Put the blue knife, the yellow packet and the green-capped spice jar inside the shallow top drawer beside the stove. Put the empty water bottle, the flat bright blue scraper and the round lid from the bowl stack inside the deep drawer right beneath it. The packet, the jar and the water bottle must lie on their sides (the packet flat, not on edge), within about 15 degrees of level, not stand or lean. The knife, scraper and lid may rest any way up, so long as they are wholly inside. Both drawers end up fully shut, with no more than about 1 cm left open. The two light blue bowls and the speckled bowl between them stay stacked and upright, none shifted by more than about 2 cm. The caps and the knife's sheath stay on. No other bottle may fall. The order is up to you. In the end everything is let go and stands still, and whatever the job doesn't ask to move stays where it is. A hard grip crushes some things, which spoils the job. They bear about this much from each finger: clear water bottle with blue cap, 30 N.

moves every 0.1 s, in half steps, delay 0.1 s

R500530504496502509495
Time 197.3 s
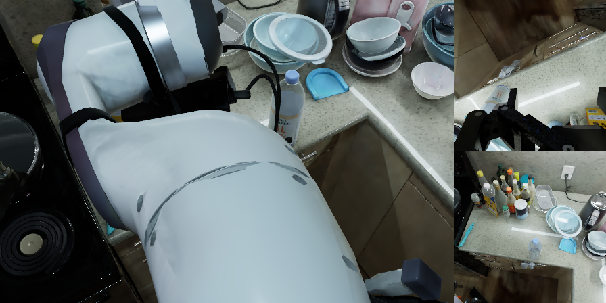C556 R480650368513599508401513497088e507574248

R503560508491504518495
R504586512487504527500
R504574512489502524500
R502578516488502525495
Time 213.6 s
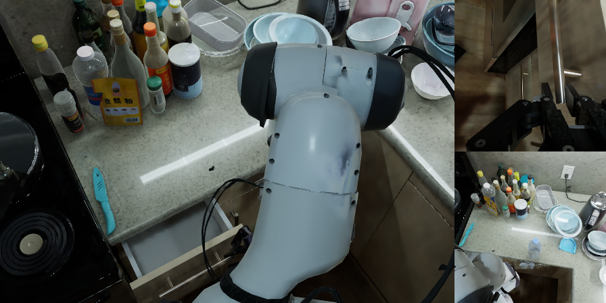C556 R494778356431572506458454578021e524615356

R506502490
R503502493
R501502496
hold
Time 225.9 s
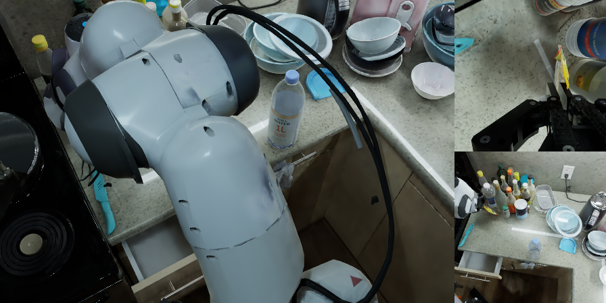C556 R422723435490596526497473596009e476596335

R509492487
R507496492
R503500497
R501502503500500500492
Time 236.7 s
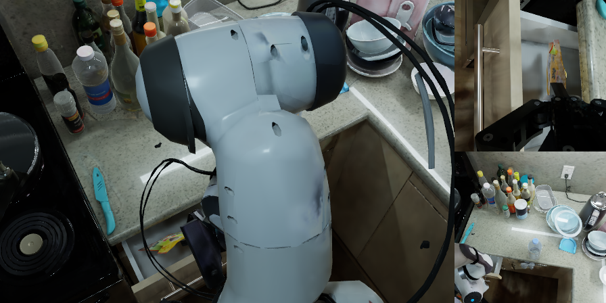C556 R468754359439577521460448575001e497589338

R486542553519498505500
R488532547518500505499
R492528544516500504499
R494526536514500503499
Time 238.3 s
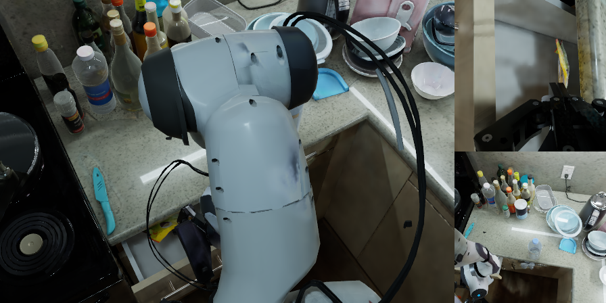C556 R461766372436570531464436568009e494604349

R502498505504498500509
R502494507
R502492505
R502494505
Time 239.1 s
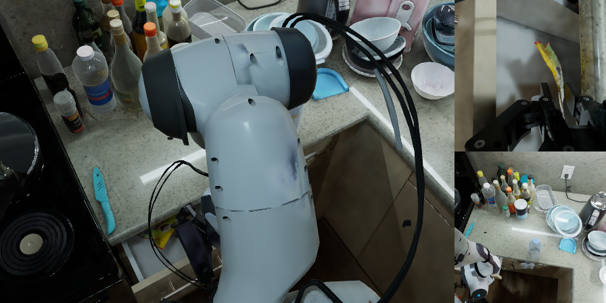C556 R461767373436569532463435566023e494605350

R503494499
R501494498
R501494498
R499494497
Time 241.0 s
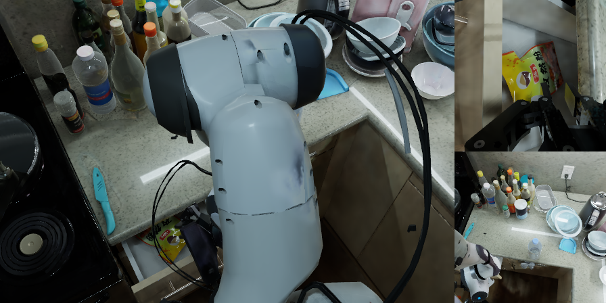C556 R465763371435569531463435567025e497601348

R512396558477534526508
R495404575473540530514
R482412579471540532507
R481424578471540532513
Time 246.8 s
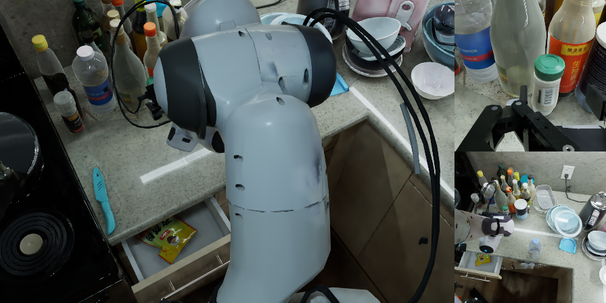C556 R452729453453547575585500553068e499601349

R467544541
R471540536
R477536532
R478532528
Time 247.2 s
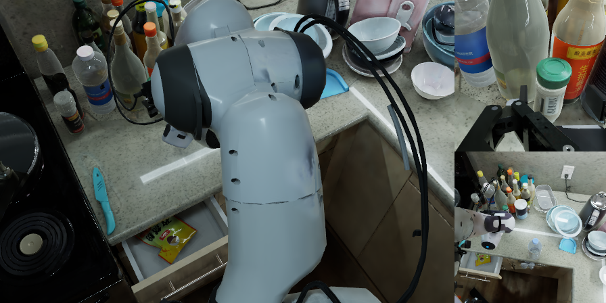C556 R449732458453547575585500553068e497607352

R479530526
R477530526
R478530524
R480528518
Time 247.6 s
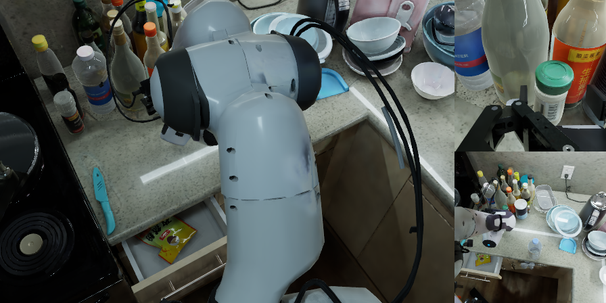C556 R448734460453547575585500553068e497610353

R484526513
R487522510
R488520508
R489518506501498498460
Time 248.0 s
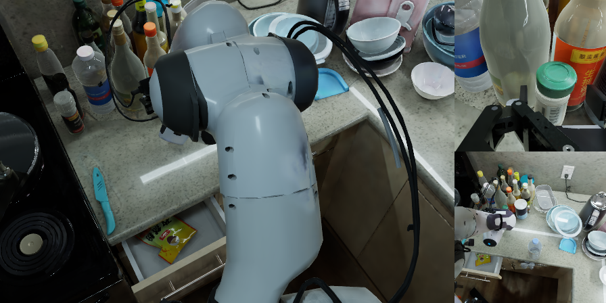C556 R446735462453547575585501553068e496612354

R492514505501498498460
R497508503501500498460
R501502503501500498460
R504496501500500500460
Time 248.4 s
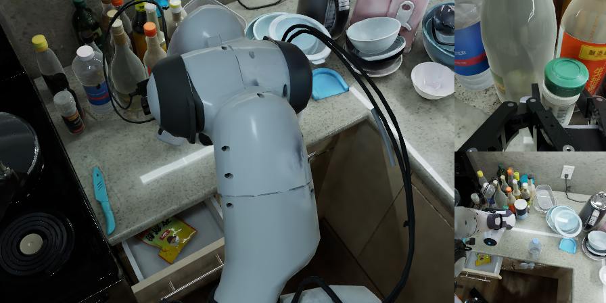C556 R445738463453547574585500553041e495614355

R504496500500500500462
R503496499500500500462
R501496498500500500462
R501496498
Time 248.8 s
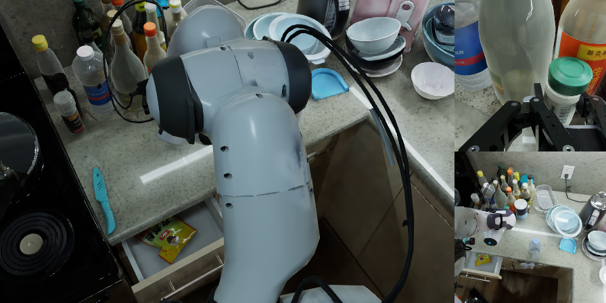C556 R445738463453547575585500553039e494614355

R501496498
R501496498
R501496498
R501496498
R501496498
R501496498
R501496498
R501496498
R501496498
R501496498
R501496498
R501498496
R500500496
R500500496
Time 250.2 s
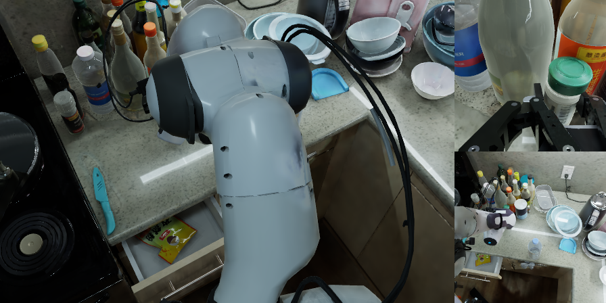C556 R445737463453548575585500553039e495614355

R500500496
hold
hold
hold
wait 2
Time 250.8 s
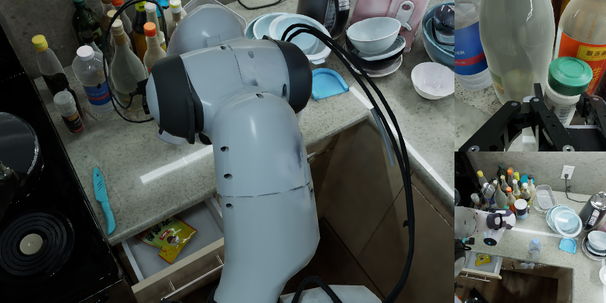C556 R445737463453548574585500553039e495613355

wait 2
R510482485
R521464467
R534454445500496500490
R544446429502492501490
R546446426502490501490
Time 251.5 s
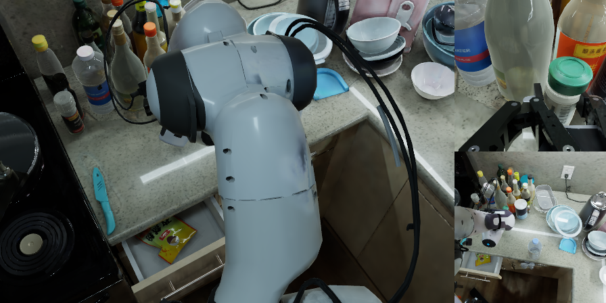C556 R447735460453549574585500553039e495610353

R540450419500476500490
R533454414498462499490
R524458417497452497490
R522462421498448495490
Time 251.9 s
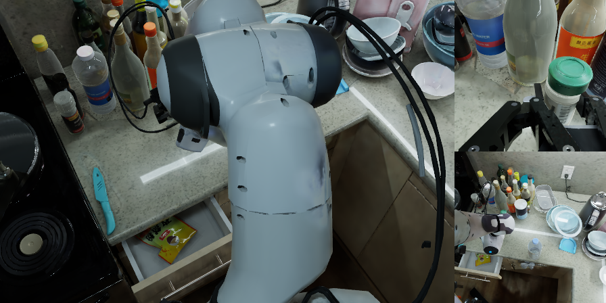C556 R454729448445551566576499564039e501599347

R519468424502446494490
R514472424505446493490
R514478424507446494490
R514482426509448493490
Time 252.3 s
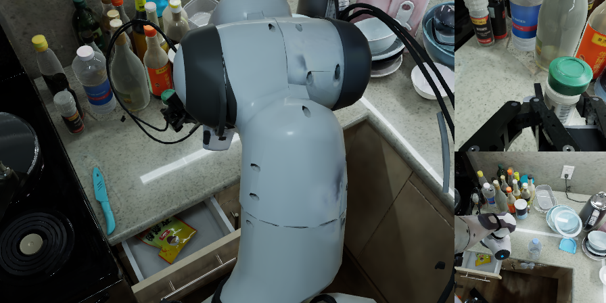C556 R457725437432554549556495583039e506593343

R517484429514448492490
R518486430516448491490
R520488433521448491490
R521490435525448490490
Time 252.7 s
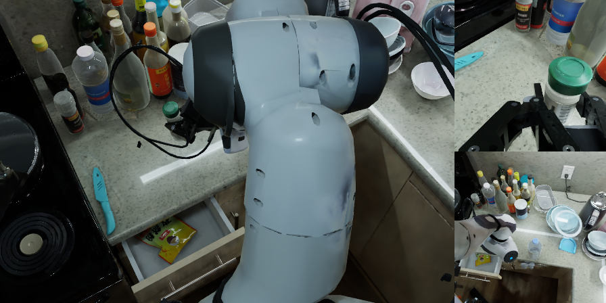C556 R459725427425556534535490593039e509590341

R520494437530448490490
R522496438531450491490
R521498440531450491490
R521498440533450491490
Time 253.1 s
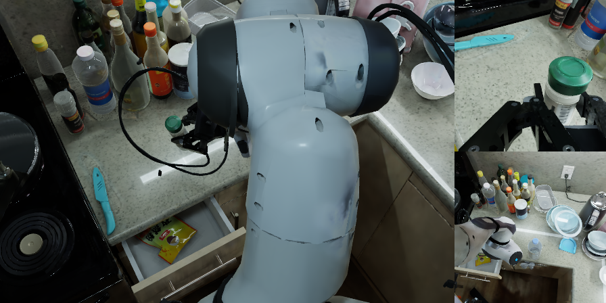C556 R463725416422559519506477597039e511588338

R520498441533448491490
R520498441533448491490
R522500444531448491490
R521500446530448490490
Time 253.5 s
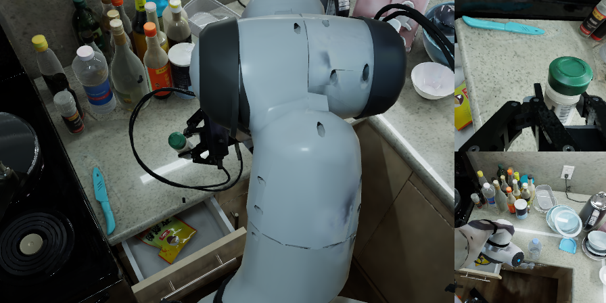C556 R466727406422562508481464592039e511587337

R521502446530446490490
R520502448528446489490
R520504448526446489490
R519506450526446489490
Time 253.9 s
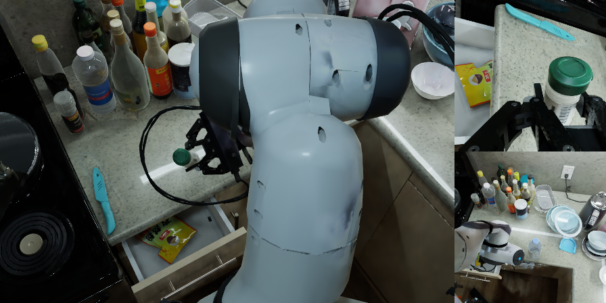C556 R469728397426567496456457579039e511585335

R519508450525446486490
R519512451525446484490
R518514453524446482490
R520516454524444482490
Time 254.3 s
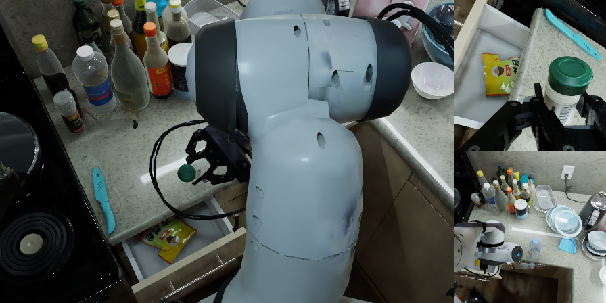C556 R472730389433573485435454561039e510584333

R519516456522444481490
R520516459522444481490
R522518459521444480490
R522518459521444480490
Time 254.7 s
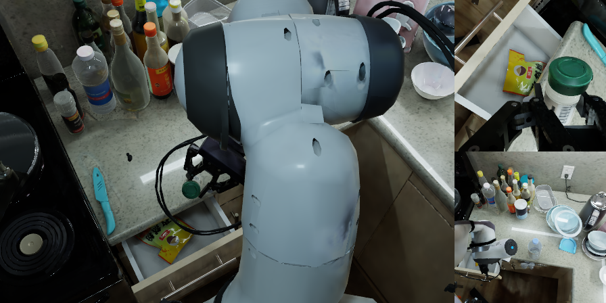C556 R474733381446581475418457537039e508582331

R521518461519444479490
R521518461519444479490
R521518463517446479490
R520518465517446479490
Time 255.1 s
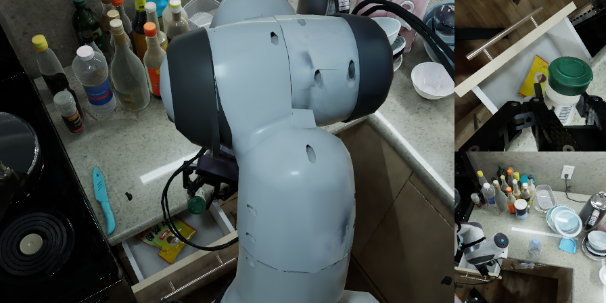C556 R477737373463588469407465512039e504581329

R520518465517444479490
R519520467515446478490
R514512480512460485490
R513510484510466485490
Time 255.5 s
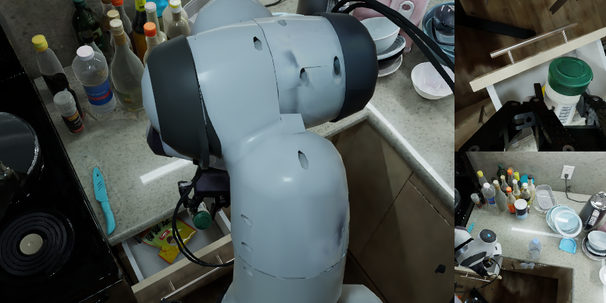C556 R479740367482593467404476485039e501580327

R513510488509468487490
R515510489508470484490
R508506495507478488490
R505504498506480490490
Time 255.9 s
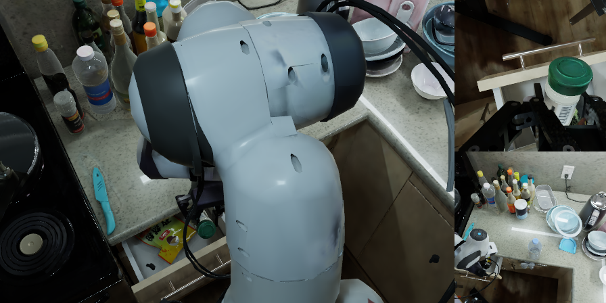C556 R481742363494595468406483469039e498580326

R506504500505480491490
R509506499508480490490
R508506497508480490490
R506508496506480490490
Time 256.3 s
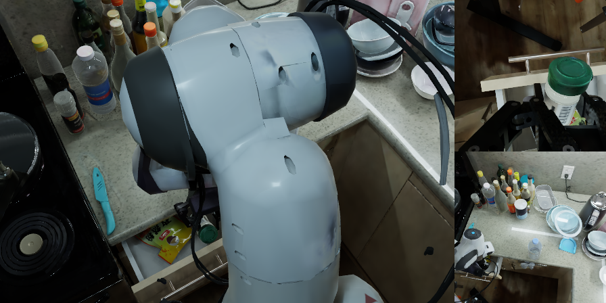C556 R482743361501595470409488461039e496580325

R504504500505484491490
R502502507504490495490
R501500513503494497490
R502498516
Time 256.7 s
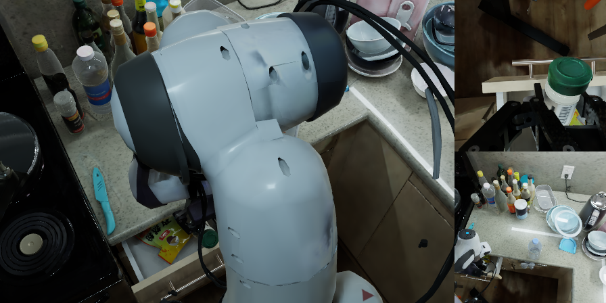C556 R482744359507595471411492455038e494580324

R502498516
R501498515
R499498515
R496500511
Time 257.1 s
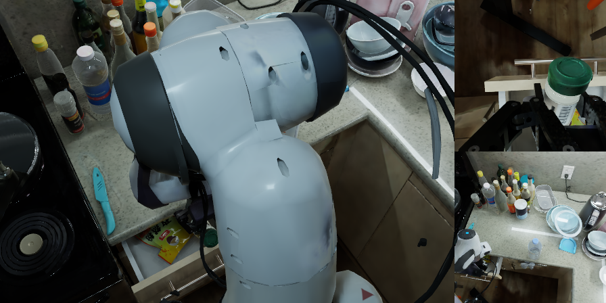C556 R483744359507596472412493454038e494580324

R496500509
R498500506
hold
hold
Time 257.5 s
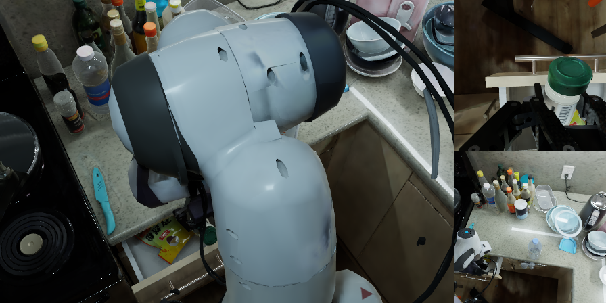C556 R483744360508596473412494453038e494580324

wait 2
R492528514501510498490
R487552529502520494490
R481576544504526491490
R476596551502530490490
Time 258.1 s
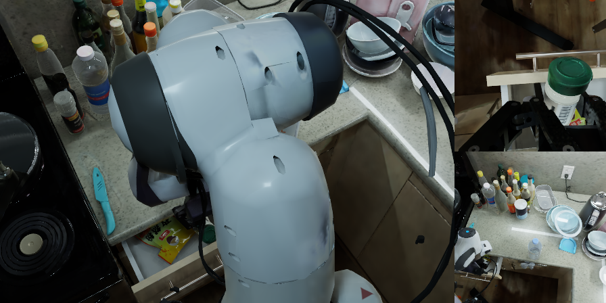C556 R482745363508596473410495458038e493581326

R473606554502532490490
R472610556504534491490
R477610549514538497490
R482606540524538505490
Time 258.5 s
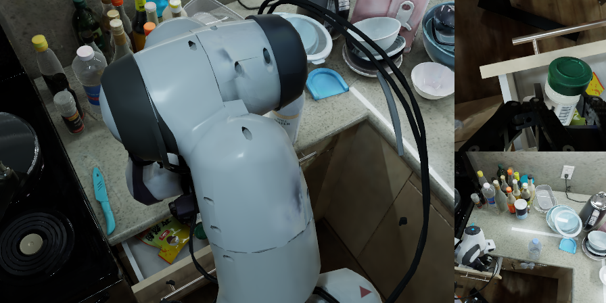C556 R479757370509596475404501472038e487591336

R488596525532538510490
R494584510537536516490
R497572501536530518490
R505558493530524518490
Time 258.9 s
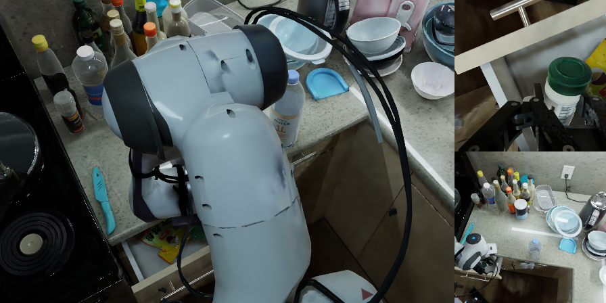C556 R477770376502600491401501488038e486601345

R507546492524518516490
R507536494519514512490
R501528496515508510490
R500524496512504509490
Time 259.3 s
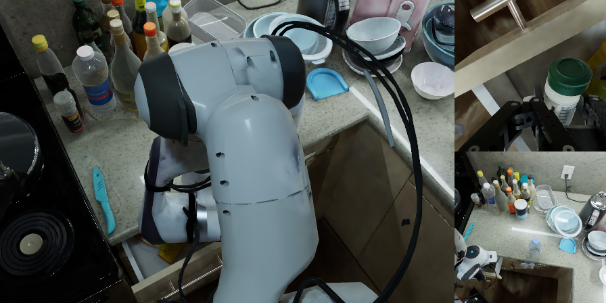C556 R477777376495600503400495497038e492610352

R498522495512502509490
R498522495512500509490
R500524494512500509490
R501518492508498507490
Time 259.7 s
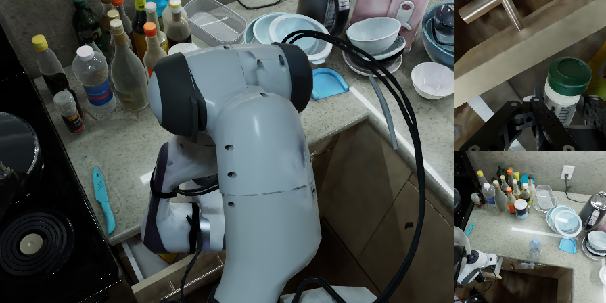C556 R477779376492599509400492498038e495615355

R501514492505498504490
R500506494503498503514
R499502497501498503513
R498500499501498503513
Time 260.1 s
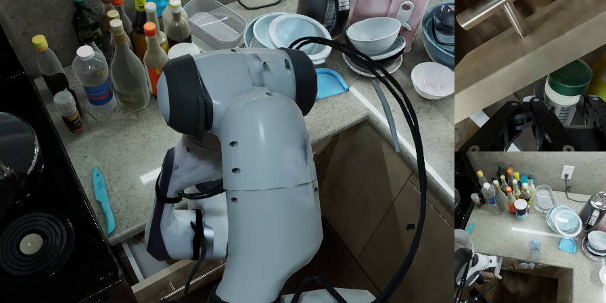C556 R477781376491599511400491498042e497618357

R499502497501498503506
R504502500
R505504498
R506504496
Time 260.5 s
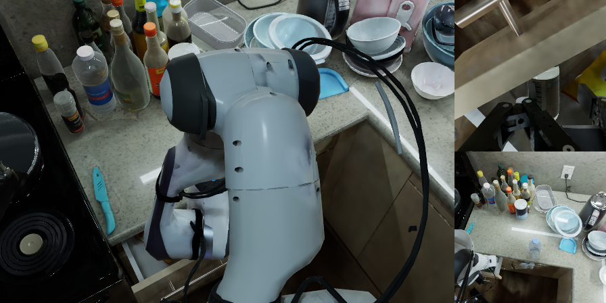C556 R476781376489599512401489497052e498618357

R506504496
R506502496
R507502498
R507500498
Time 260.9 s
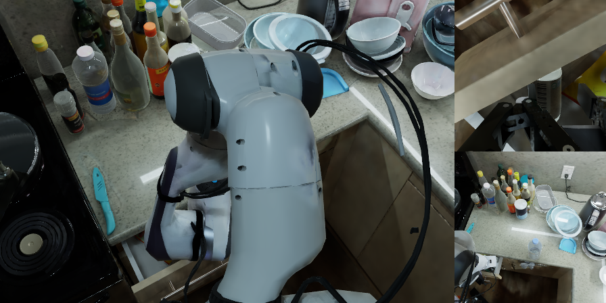C556 R476781375489599512401489497051e499618358

R506500500
R506500500
R506500500
R506500500
R506500500
R506500500
R506500500
R506500500
R506500500
R504500500
R504500500
R504500500
R504500500
R505476498490498494500
R504454495480496490500
R497412492474486494500
R484370496474476501500
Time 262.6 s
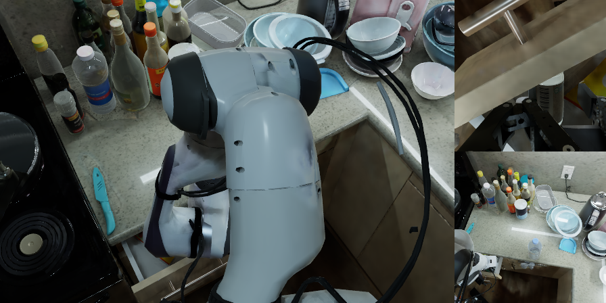C556 R477781374491599506400491497051e499615356

R450348491478468513485
R421342478481464521485
R430380471486470518472
R428410470492474516482
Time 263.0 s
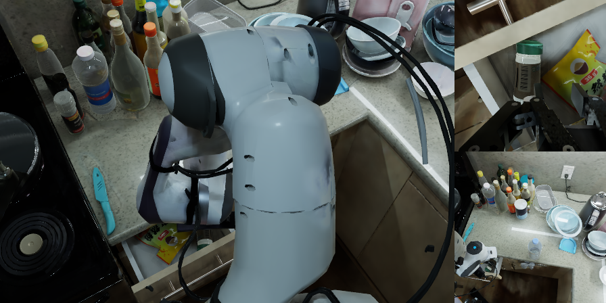C556 R471764376485599496402485487037e501599347

R425434471494476517484
R409444474493474519492
R422456479494478515500
R421456489496478516489
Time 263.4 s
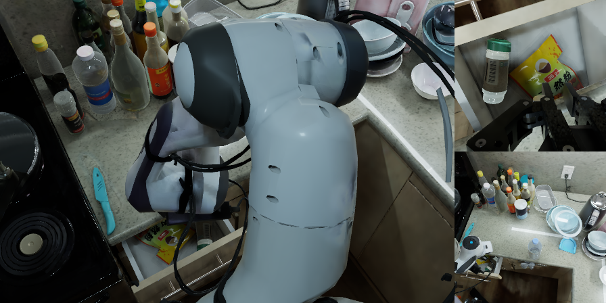C556 R463756374478597492405477479020e506593343

R414456495497478518489
R399454500497476520492
R416462502497480518500
R412468507497480518494
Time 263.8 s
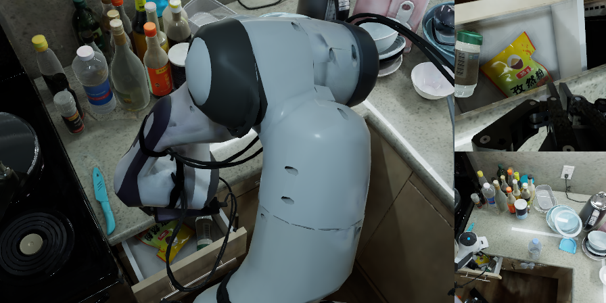C556 R451750372470595489410469471009e509592342

R405474508498480521494
R394476508497478525495
R407482509497480520500
R413486509497482520500
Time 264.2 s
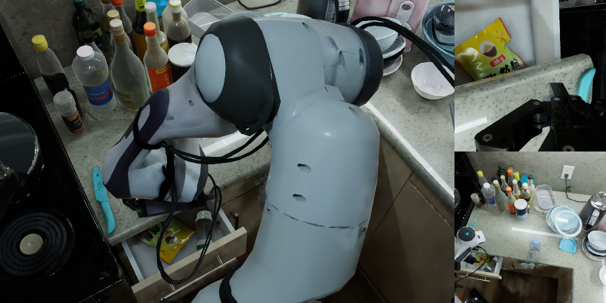C556 R441746374463592488415461464003e511593343

R421488510497484518500
R426490508497484518498
R433490508496486516498
R440490507497486514498
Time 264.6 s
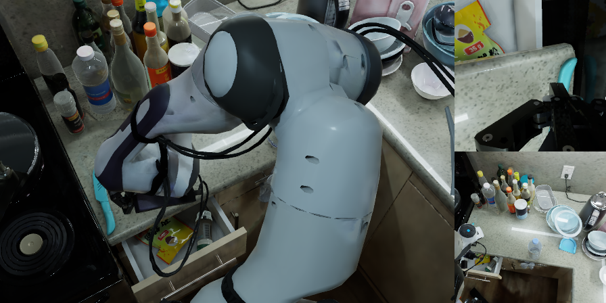C556 R433745375457589486420456460003e513597346

R445490504498488512498
R450488502498488510498
R452488501498490510498
R455488500497490507498
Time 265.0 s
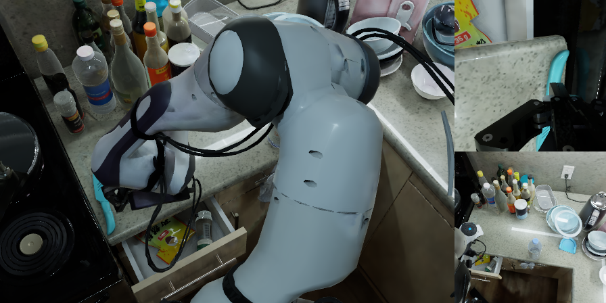C556 R428745377454588485423452458003e514600348

R455488500497490507498
R460488499497490507498
R467488498498490506498
R471488497498490506498
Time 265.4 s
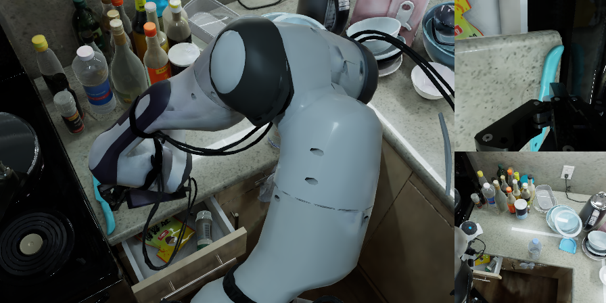C556 R426745377452587484424451457003e514601349

R474488496499492504498
R474488494499492504498
R474488494497492503498
R478490496497494503498
